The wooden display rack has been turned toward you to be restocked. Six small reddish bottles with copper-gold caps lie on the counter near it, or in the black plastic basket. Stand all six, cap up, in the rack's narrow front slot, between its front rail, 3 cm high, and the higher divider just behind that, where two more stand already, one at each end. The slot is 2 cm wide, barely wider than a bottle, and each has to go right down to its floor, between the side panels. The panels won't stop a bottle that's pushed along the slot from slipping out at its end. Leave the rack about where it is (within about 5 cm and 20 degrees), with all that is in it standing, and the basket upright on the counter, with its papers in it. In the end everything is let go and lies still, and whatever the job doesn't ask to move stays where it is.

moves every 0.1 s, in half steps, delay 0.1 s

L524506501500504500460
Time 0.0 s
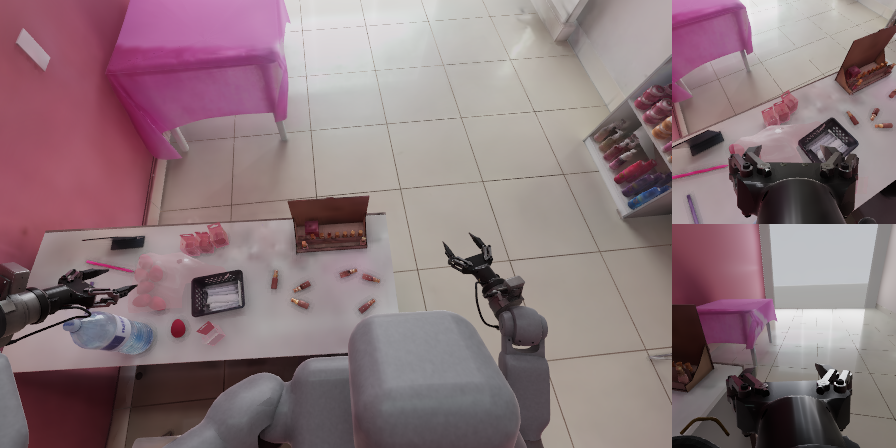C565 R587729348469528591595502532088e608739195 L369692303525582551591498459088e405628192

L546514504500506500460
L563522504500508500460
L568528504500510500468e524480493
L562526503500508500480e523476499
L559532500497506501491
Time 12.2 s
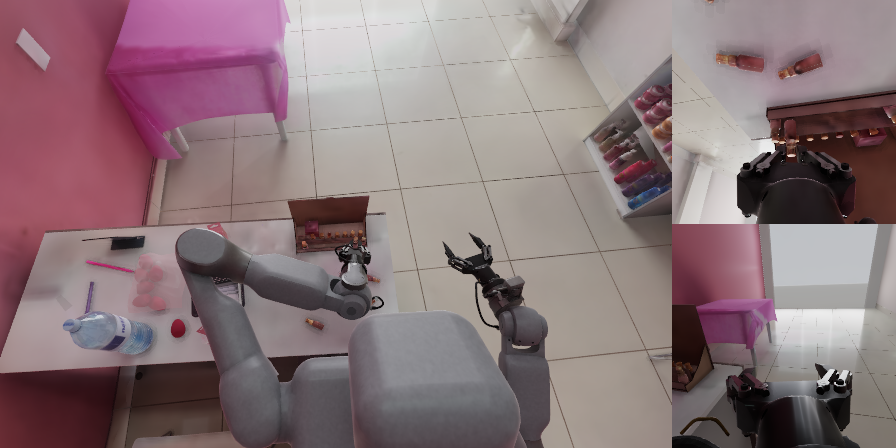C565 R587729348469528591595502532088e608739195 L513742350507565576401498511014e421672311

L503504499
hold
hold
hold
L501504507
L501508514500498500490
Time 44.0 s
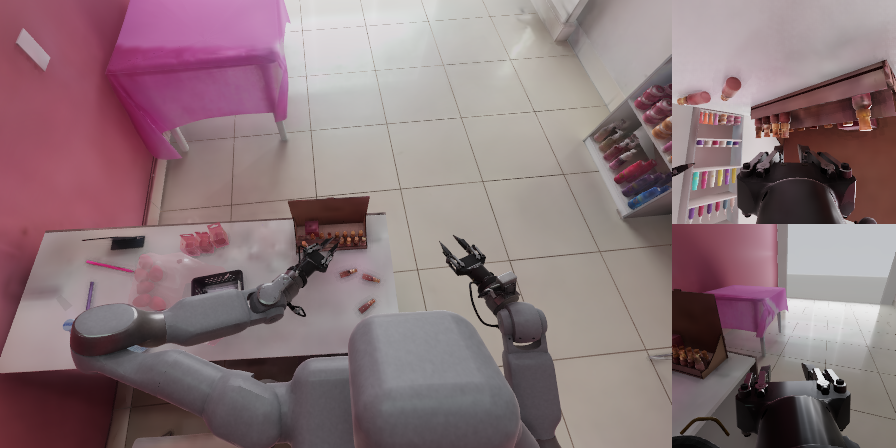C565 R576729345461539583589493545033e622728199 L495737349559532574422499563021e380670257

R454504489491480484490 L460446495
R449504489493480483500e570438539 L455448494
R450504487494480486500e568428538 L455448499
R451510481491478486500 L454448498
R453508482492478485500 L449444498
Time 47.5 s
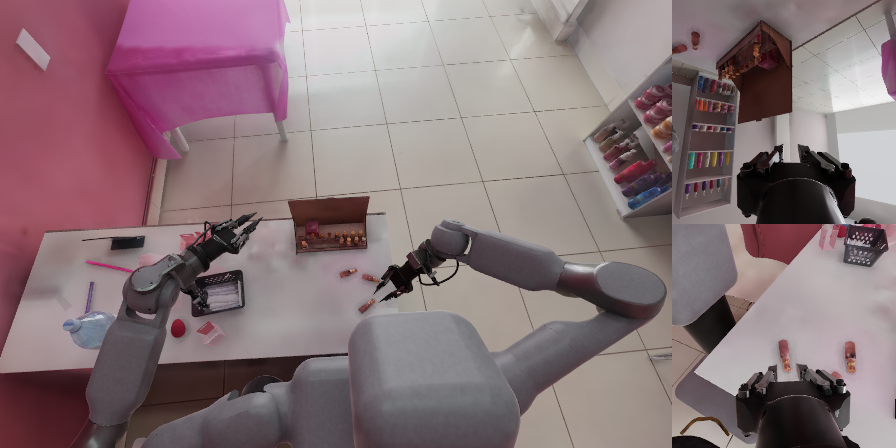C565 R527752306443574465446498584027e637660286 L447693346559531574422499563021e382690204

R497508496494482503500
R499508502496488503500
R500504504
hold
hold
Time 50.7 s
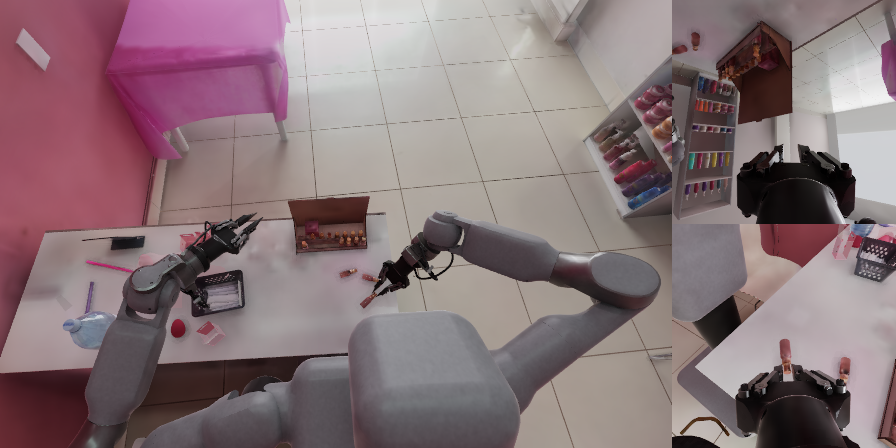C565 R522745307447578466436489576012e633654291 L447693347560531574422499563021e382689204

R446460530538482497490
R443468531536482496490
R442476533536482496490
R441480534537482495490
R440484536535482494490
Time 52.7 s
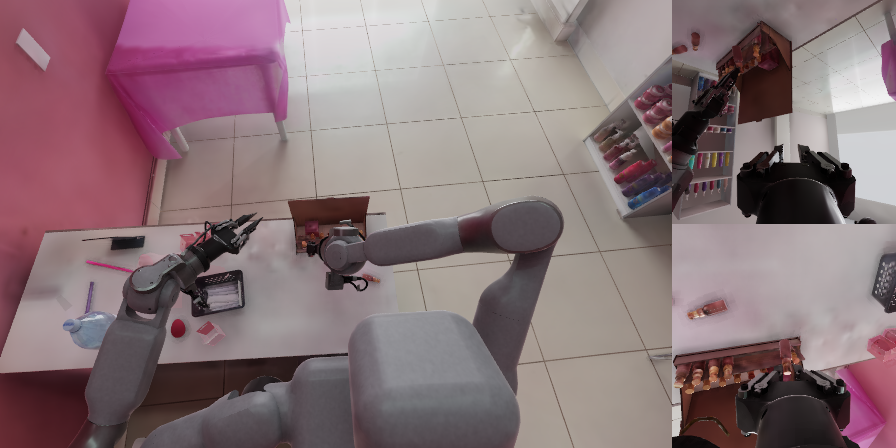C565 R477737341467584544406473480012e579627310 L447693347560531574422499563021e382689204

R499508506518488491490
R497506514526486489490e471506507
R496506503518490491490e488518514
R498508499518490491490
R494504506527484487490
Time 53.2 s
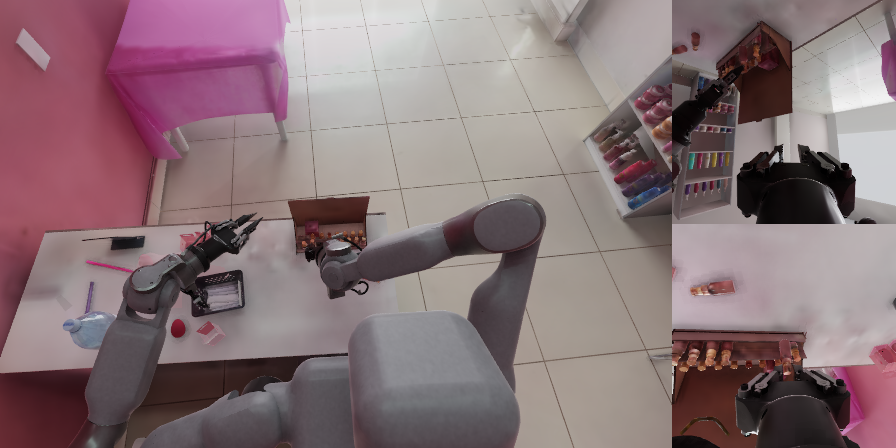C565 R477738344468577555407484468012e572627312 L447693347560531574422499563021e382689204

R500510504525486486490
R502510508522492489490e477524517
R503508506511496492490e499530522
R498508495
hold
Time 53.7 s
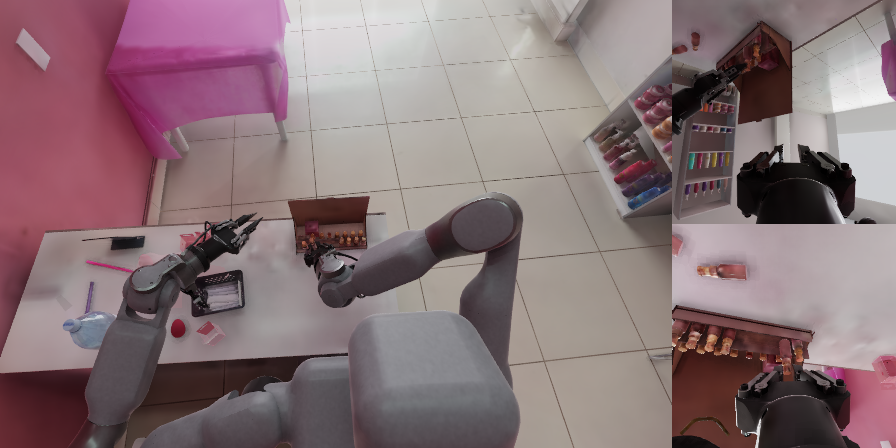C565 R477740345470571564408497460012e566629313 L447693347560531574422499563021e382689204

hold
hold
R498504508500498500490
R497510514499496502490
R500514518e524540524
R501514516e523548528
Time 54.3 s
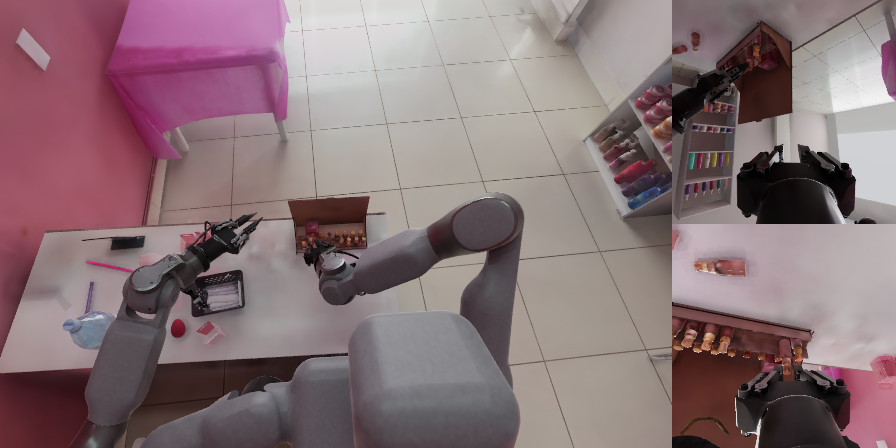C565 R476741347468571563409497458012e568631314 L447693347560531574422499563021e382689204

R499518506
R497516505
R500512504e509534516
R501512503e514542521
R500514500
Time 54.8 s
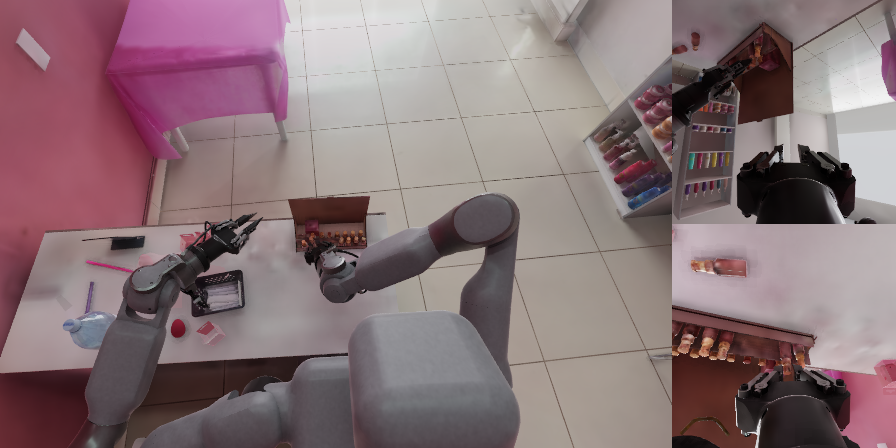C565 R476745348468571563409497458012e571640319 L447693347560531574422499563021e382689204

R500514500
R499514502e506534514
R500518500e509542516
R500514500
R498504499
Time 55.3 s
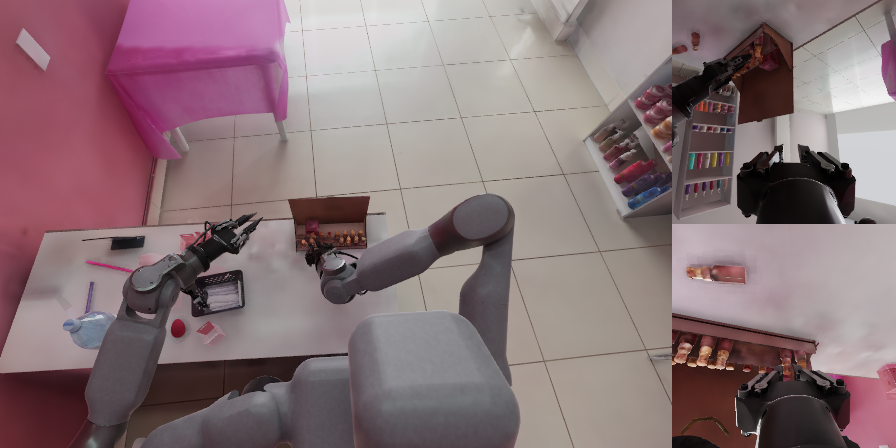C565 R476748348468571563409497458012e573646322 L447693347560531574422499563021e382689204

R501504498
R501504498e503512504
R501504498e503512504
R501504498
hold
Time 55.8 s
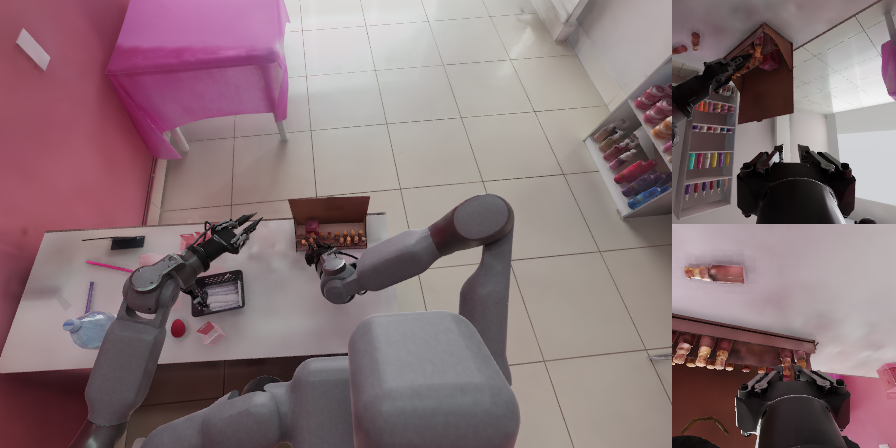C565 R476748348468571563409496458012e573647322 L447693347560531574422499563021e382689204

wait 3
R500502500501500498514
R500502500501500498509
R500502500500500500507
R501496503
R501496503
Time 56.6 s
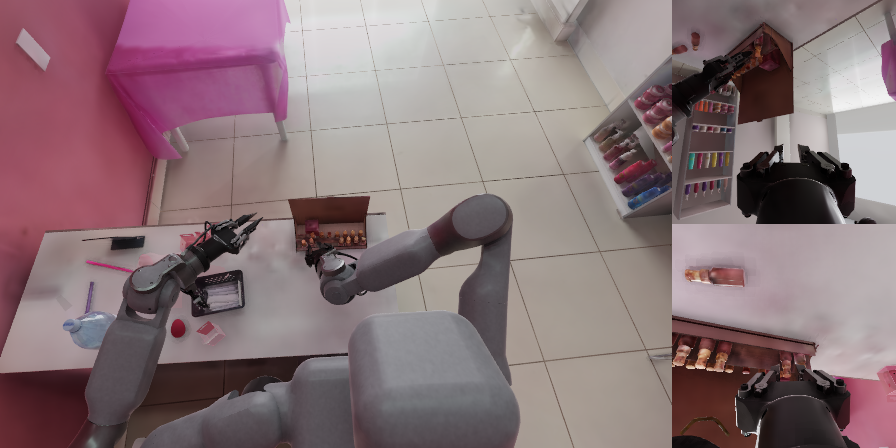C565 R476749348469571563409497458021e573647322 L447693347560531574422499563021e382689204

hold
R503478495
R507460490
R512452486492504514500
R518456483483508527500e599522489
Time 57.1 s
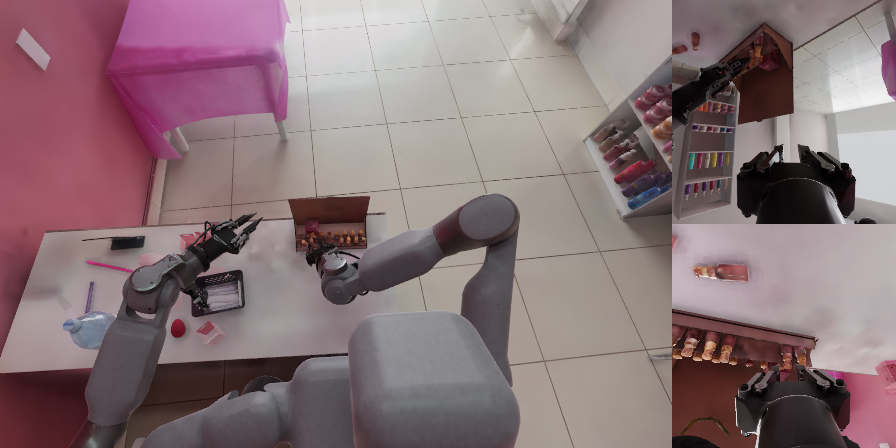C565 R479741346466571561409489461021e583648319 L447693347560531574422499563021e382689204

R526462480479510532506e615532484
R529472475477508531506
R532474474475508530500
R536478474475510530500
R538482475476510528500
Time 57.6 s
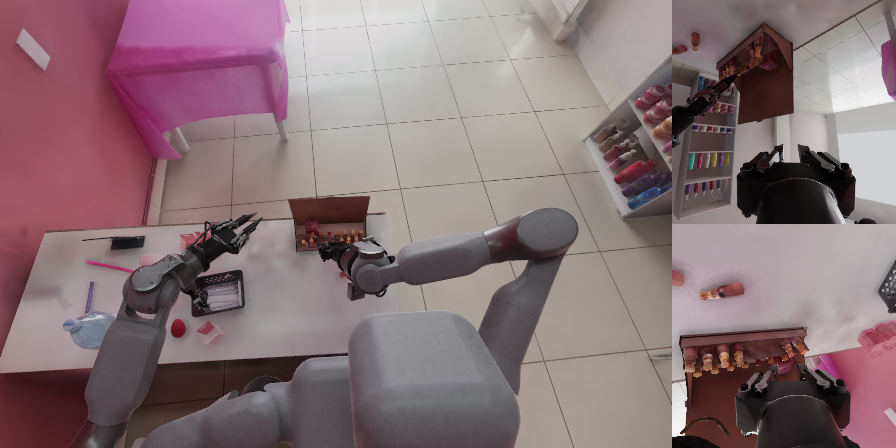C565 R486734342452571551412460474026e607654313 L447693347560531574422499563021e382689204

R540488471474510527500
R539488473473512526500
R540490476473512524500
R541492479473512524500
R542496477472512523500
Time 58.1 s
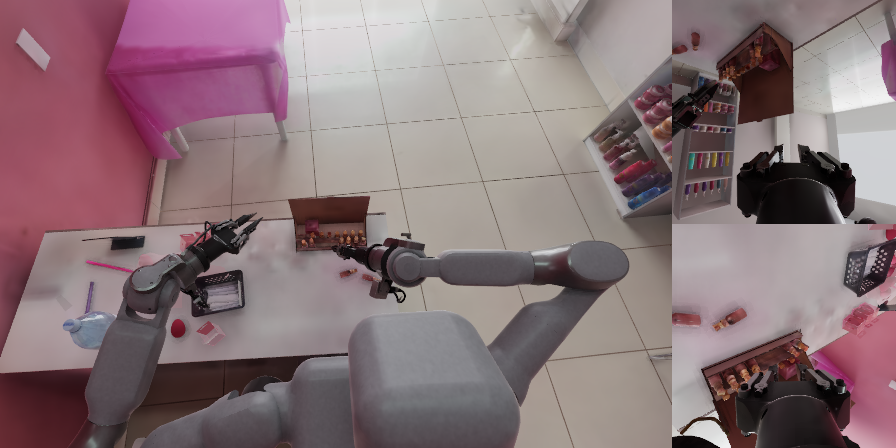C565 R497731336441570539423437496026e629663297 L447693347560531574422499563021e382689204

R542498477473514522500
R542498477471514521500
R542500477471514521500
R543500482472516519500
R543504480470516518500
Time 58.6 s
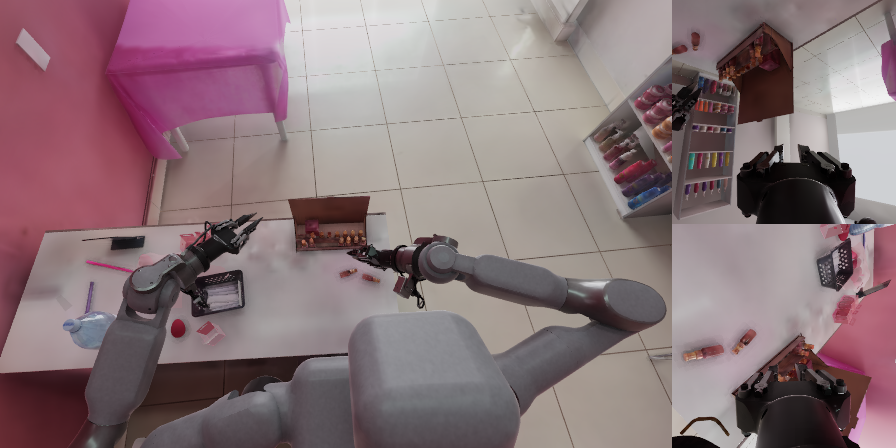C565 R510731330431567528439426528026e644671277 L447693347560531574422499563021e382689204

R542504481470516518500
R545508483469518515500
R544512485470520514500
R545514483468520513500
R544516481468520513500
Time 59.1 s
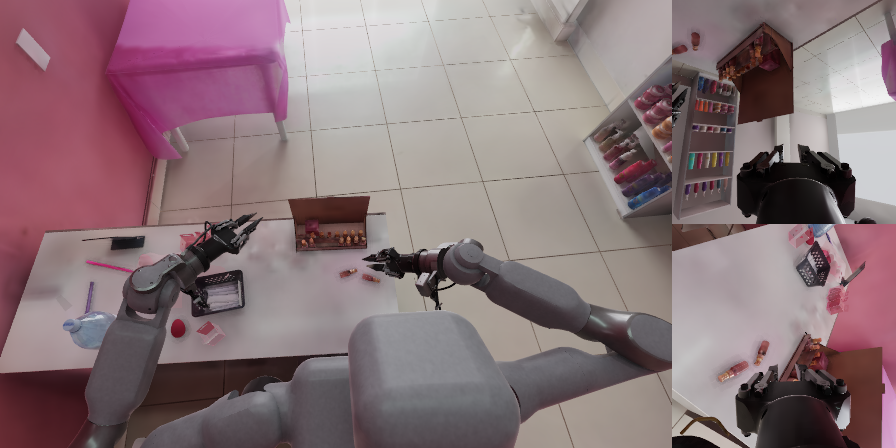C565 R521733325426564521457431558026e650675260 L447693347560531574422499563021e382689204

R544518485469522511500
R542522484468522508500
R542526486471524507500
R540530485471524507500
R531536485468524508500
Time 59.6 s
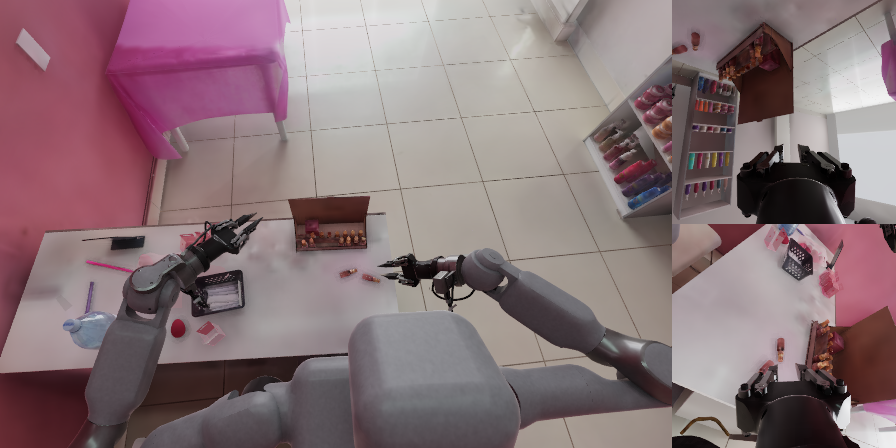C565 R530738321425563519474445580026e652677249 L447693347560531574422499563021e382689204

R525540491469526506500
R516538495472526506500
R508534498472526506500
R503520499484516505500
R500516500485516503500
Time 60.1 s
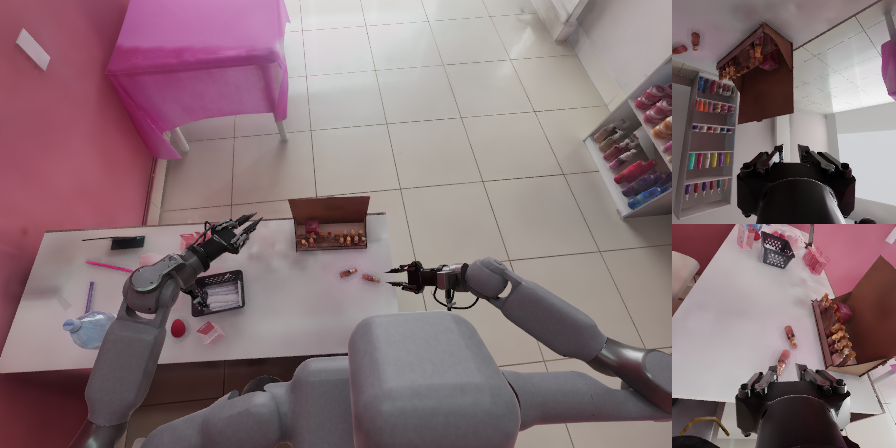C565 R533746320426564520495465593026e653677245 L447693347560531574422499563021e382689204

R497518501478524504500
R496514498485514503500
R496512495485514503500
R496512500478524504500
R496510498485516503500
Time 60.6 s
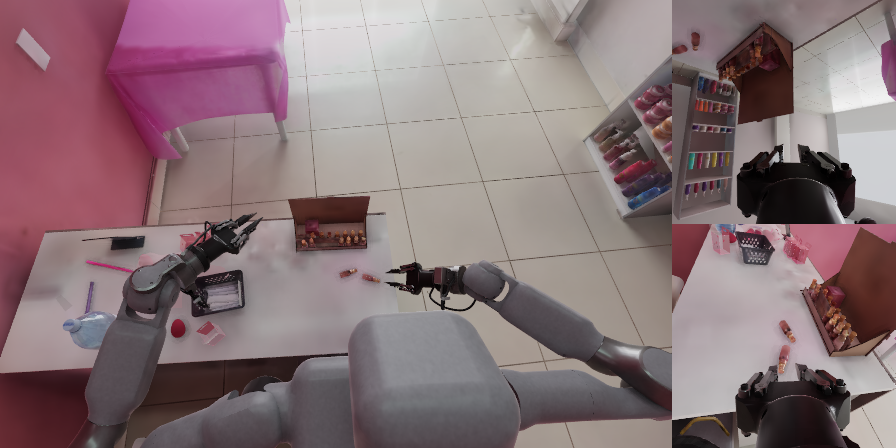C565 R533749321428565523515482597026e653677246 L447693347560531574422499563021e382689204

R495508497485516503500
R496510500478526504500
R493512496479522505500
R493512496484516505500
R496508498492510502500
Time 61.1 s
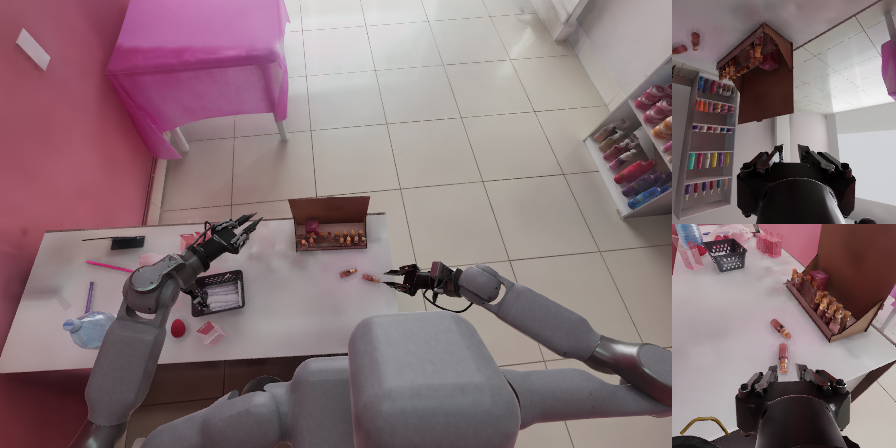C565 R532752322429566525533499594026e652677248 L447693347560531574422499563021e382689204

R496504498
R497502496
hold
hold
R492508498
R486516497
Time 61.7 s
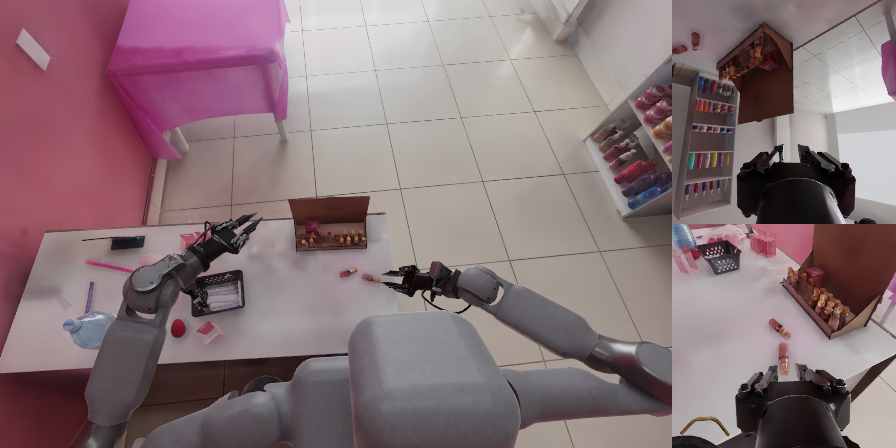C565 R531753322430566526534499594026e652677250 L447693347560531574422499563021e382689204

R483520498
R486522501
R491520504
R493518505
R495510504500502500474
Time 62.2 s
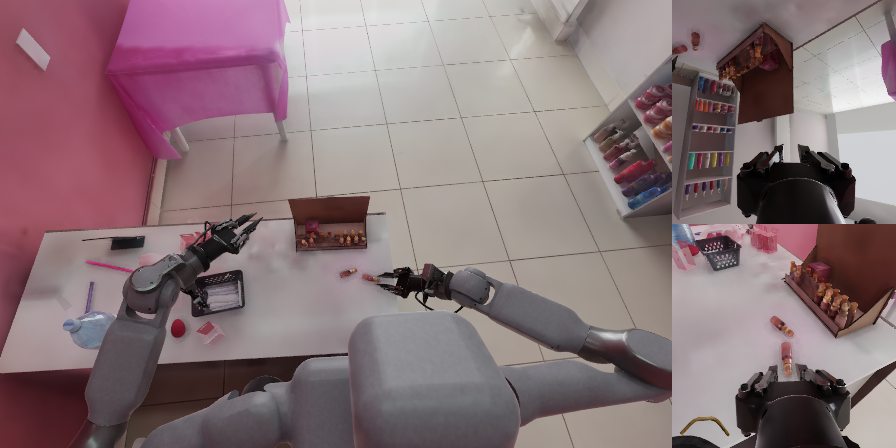C565 R528758322429566526533499594026e652677254 L447693347560531574422499563021e382689204

R499504502500502500474
R502500501500500500484
R500500500500500500488
R500500500500500500488
R502500501500500500488
R508488498
R514476496
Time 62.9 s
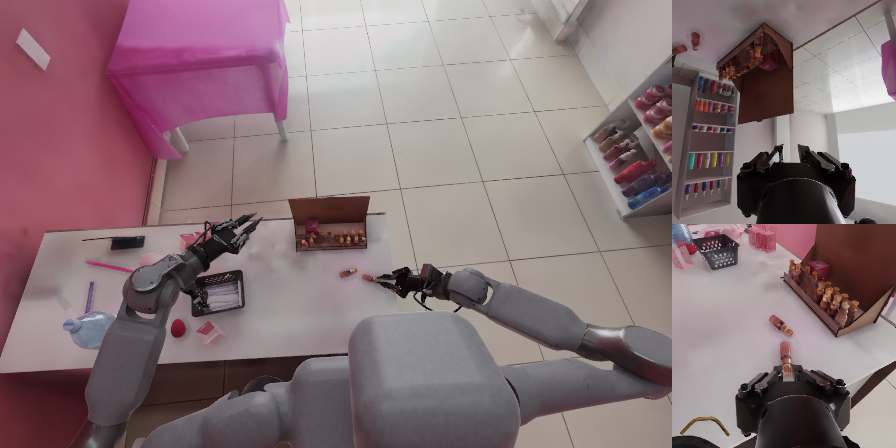C565 R529757321430566525534500594013e652677254 L447693347560531574422499563021e382689204

R510464498
R505460498
R502472501
R499488502
hold
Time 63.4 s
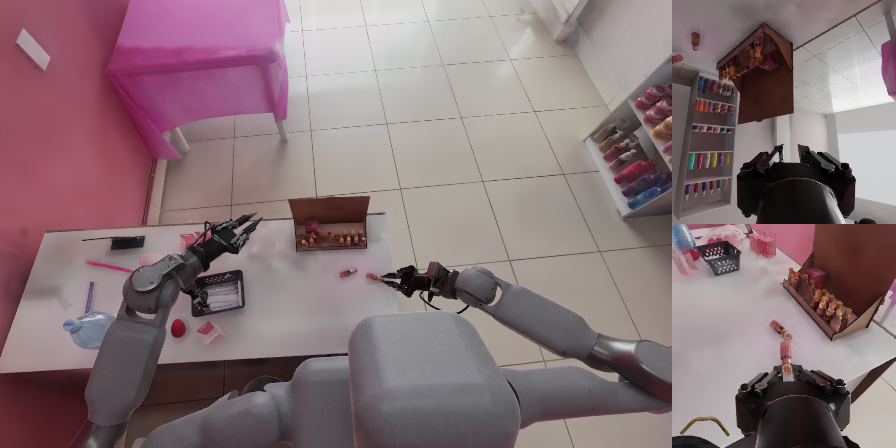C565 R531752321430566526534500594013e652677249 L447693347560531574422499563021e382689204

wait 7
R497484501507492499490
R495470502516484499490
R487466507524478501490
R483470507528476503490
R478474511528476503490
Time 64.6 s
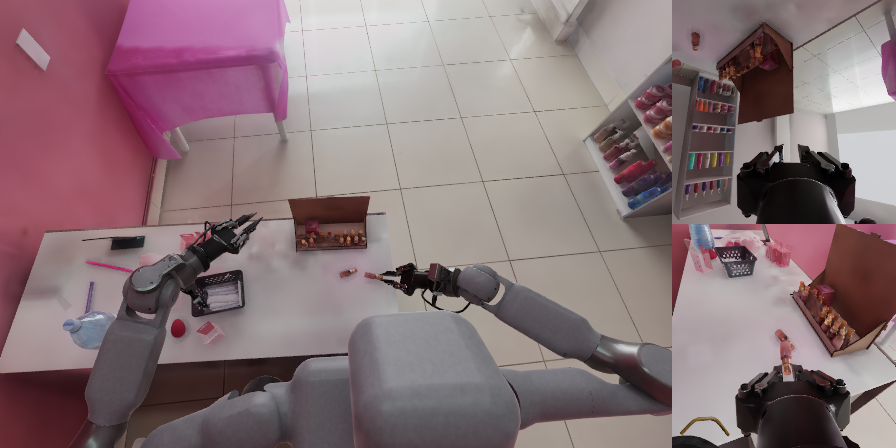C565 R528745321425562525519484597013e652677249 L447693347560531574422499563021e382689204

R476476512529476502490
R473480513530476500490
R474482511530478500490
R473484513530478500490
R472486515531480501490
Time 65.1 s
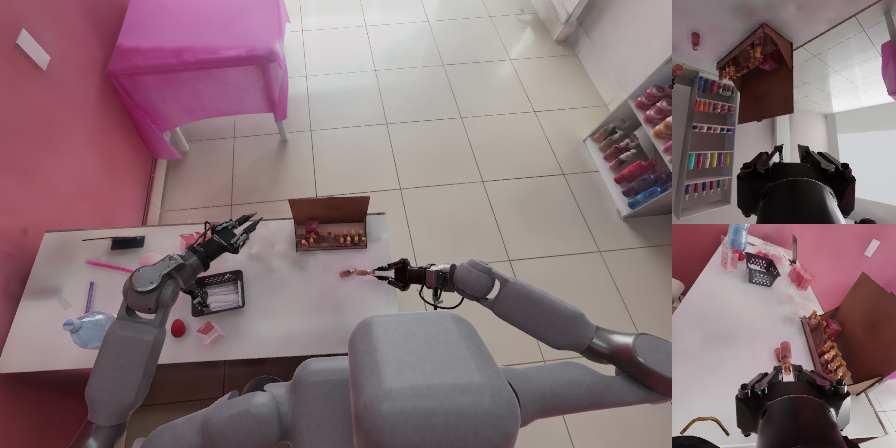C565 R521740323420555523498459591013e652677254 L447693347560531574422499563021e382689204

R469488515532480499490
R468490513531482496490
R468492513532482495490
R468490510532482495490
R467490512532484492490
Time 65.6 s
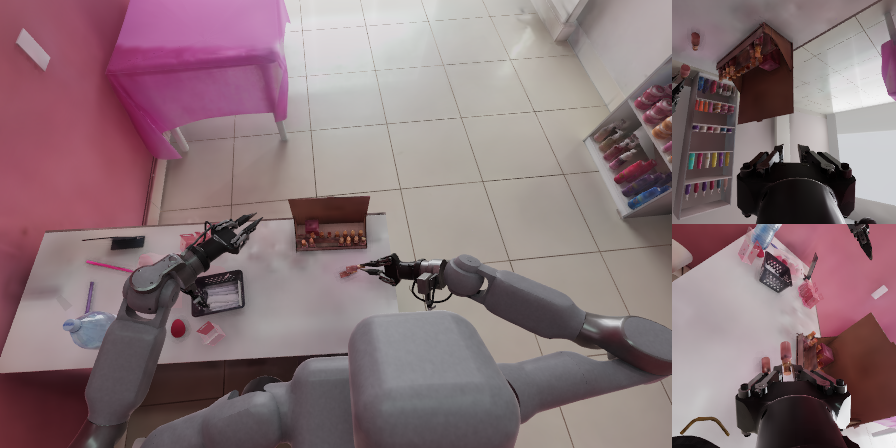C565 R513737326418551525482434573013e649676263 L447693347560531574422499563021e382689204

R467490512532484490490
R465490511532484490490
R465492511532486487490
R465492511533488486490
R465492511532488483490
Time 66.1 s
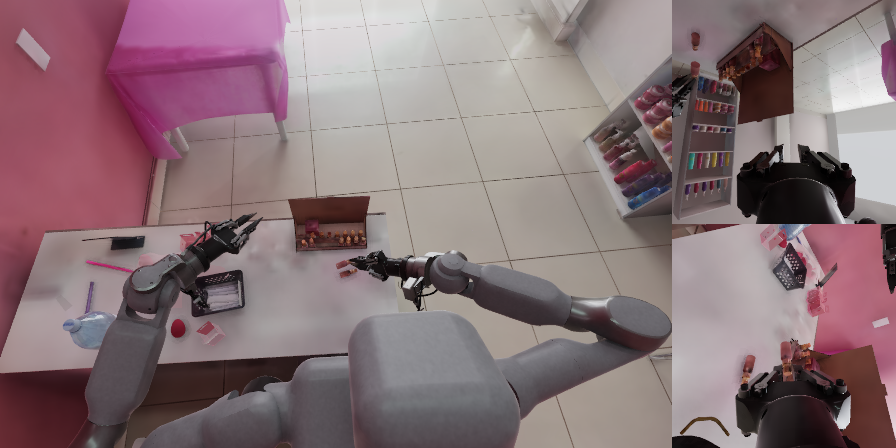C565 R504736330421553531463419545013e644674277 L447693347560531574422499563021e382689204

R465494511530488482490
R464494513529488479490
R467496512528490477490
R467496512528490477490
R467498512527490476490
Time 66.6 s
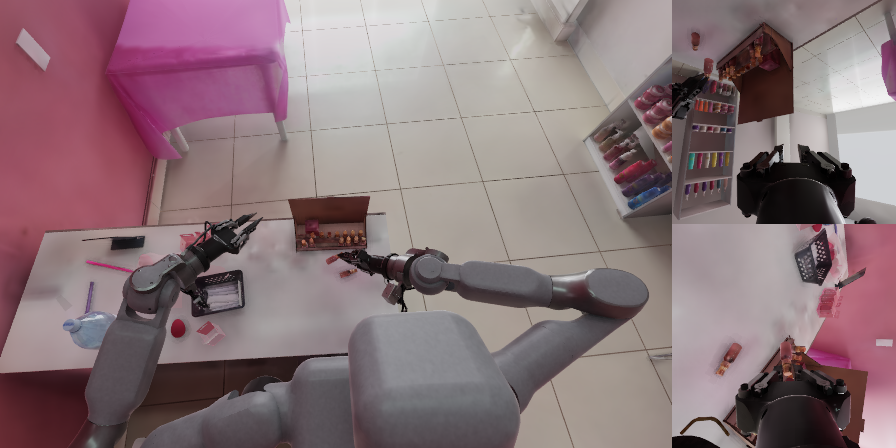C565 R496735333429559538445419521013e635669291 L447693347560531574422499563021e382689204

R466500513525490475490e436452570
R467502516524492472490e425446569
R473504522523492469490
R473504522523492469490
R474504527523494469490
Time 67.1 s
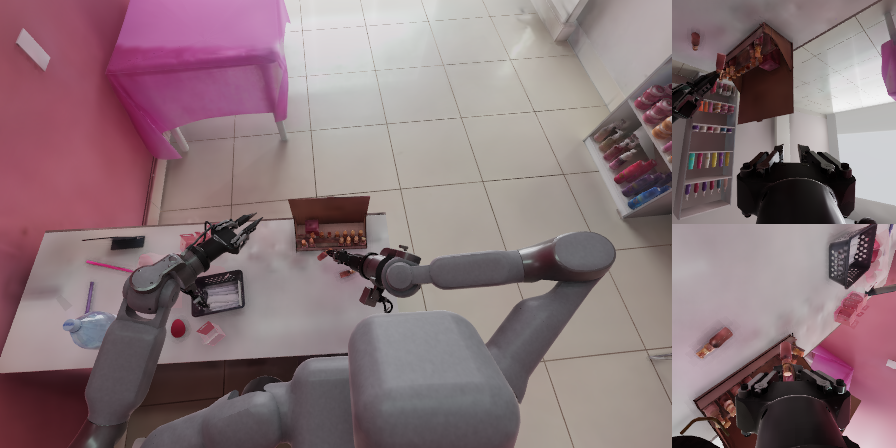C565 R488736337444567548422437498013e615656308 L447693347560531574422499563021e382689204

R475506525519492469490
R479508527517494468490
R487504520512496482490
R491504518510496481490
R494510520513496471490e432476518
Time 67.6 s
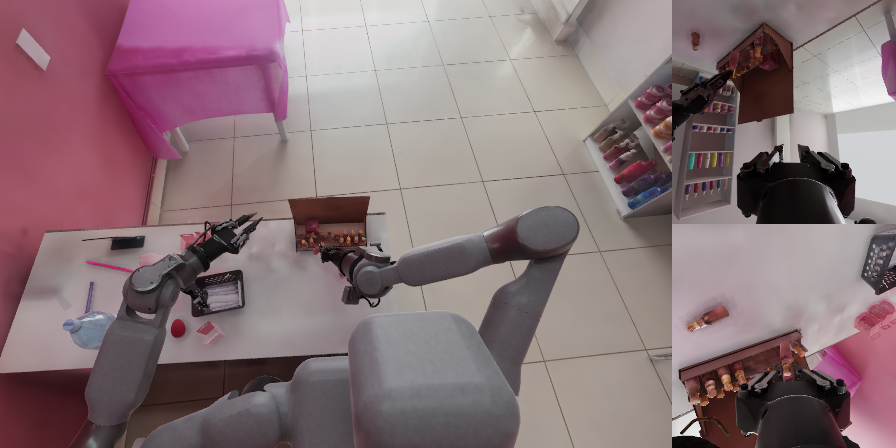C565 R484738341456573553411455489013e597647315 L447693347560531574422499563021e382689204

R491502513510496481490e451490515
R492502511509496480490
R495508513511494470490
R493502512508494481490
R500504513507496479490e460496506
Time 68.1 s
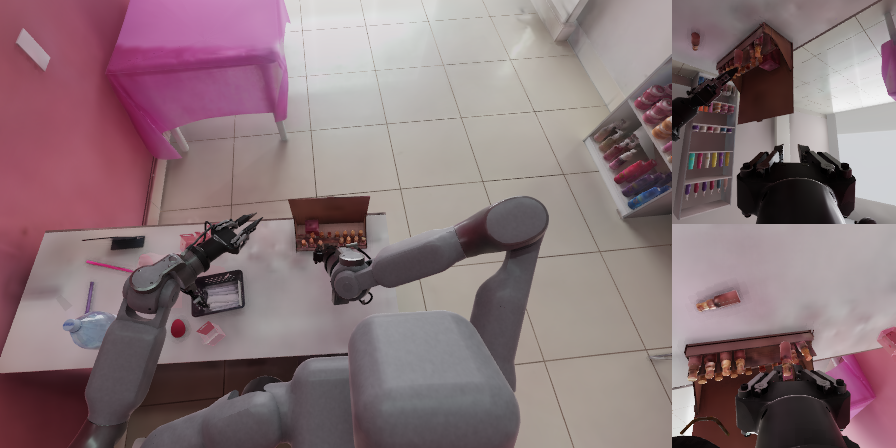C565 R483739343469575558405476481013e582641318 L447693347560531574422499563021e382689204

R501508514510494469490e437494507
R490506510510492473490
R496504516508496477490
R500504513505498487490
R498500508e495508504
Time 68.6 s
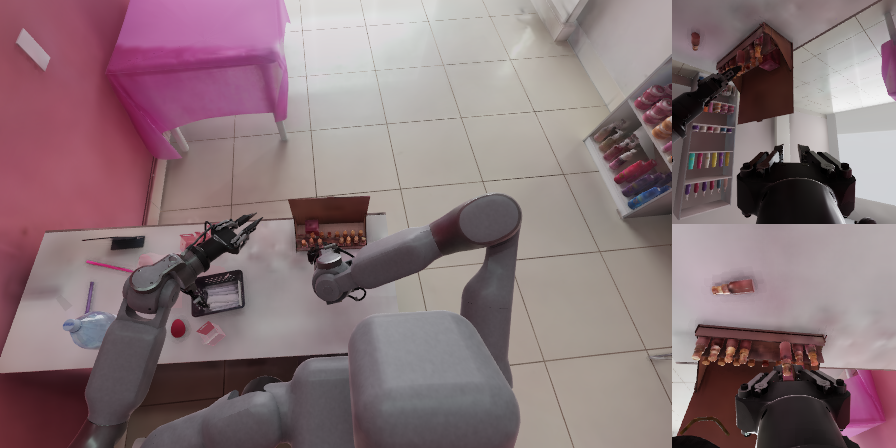C565 R483741346483577562403498476013e571639318 L447693347560531574422499563021e382689204

R502500505e504510505
hold
hold
hold
R498504508
R499508515
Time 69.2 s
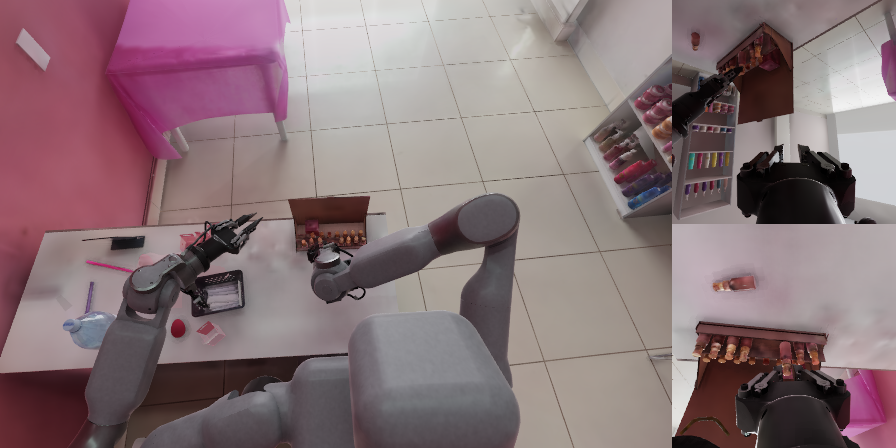C565 R483741347483576562403499476013e571640319 L447693347560531574422499563021e382689204

R501512516
R502512513e510524510
R501516507e510528512
R501520503
R500512500
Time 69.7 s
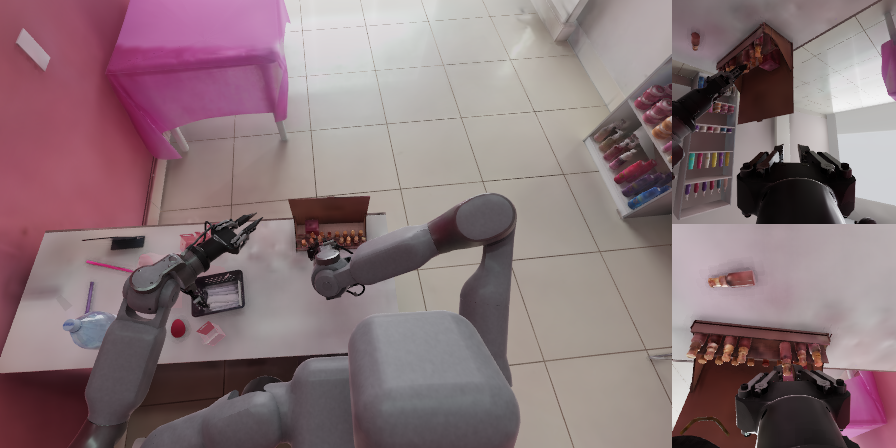C565 R482744349483576562403498475013e572644321 L447693347560531574422499563021e382689204

R502512501
R502514501
R502518501e504522509
R500516500e504526509
R501516498
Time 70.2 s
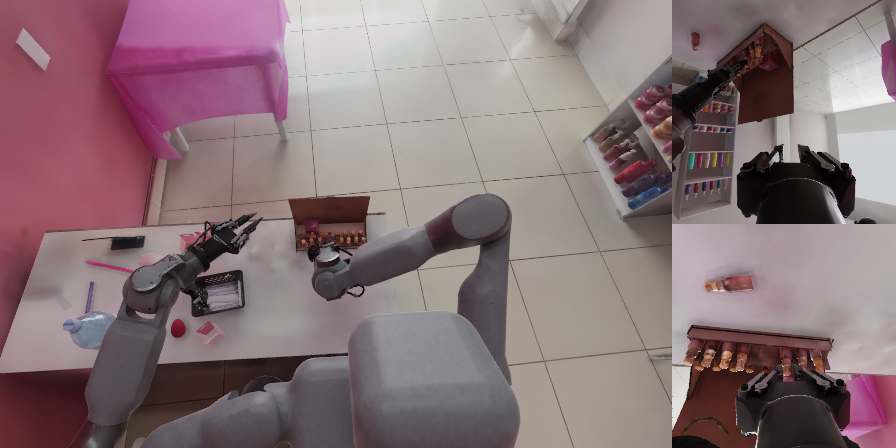C565 R483748349483576562403499475013e571647322 L447693347560531574422499563021e382689204

R500510500
R502504501
hold
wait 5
R500502500498500499514
R501502498498498499508
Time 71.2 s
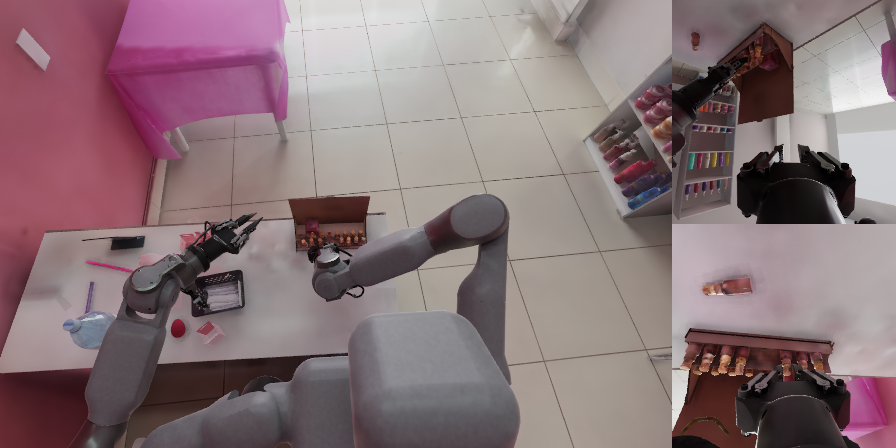C565 R483749349483576562403499476014e572648323 L447693347560531574422499563021e382689204

R501502498500498500506
hold
hold
hold
R500476496
R502452492
